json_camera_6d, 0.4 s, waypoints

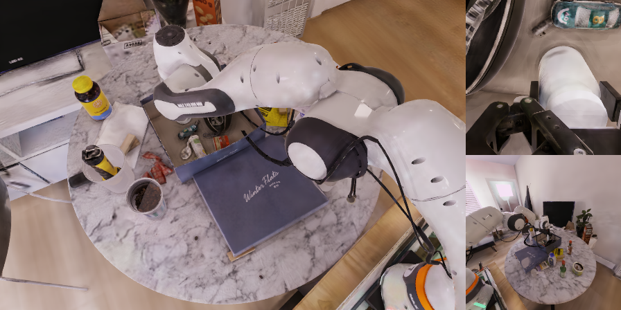R -172 -156 999, -8 33 94, -80 54 -26, 61. Camera 884, -1 -45 -89
{"arm": {"position": [-0.172, -0.156, 0.999], "rotation": [0.594, 0.772, -0.223, -0.800, 0.540, -0.261], "gripper": 0.061}}

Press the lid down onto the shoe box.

{"arm": {"position": [-0.171, -0.155, 0.997], "rotation": [0.594, 0.772, -0.224, -0.800, 0.540, -0.261], "gripper": 0.070}}
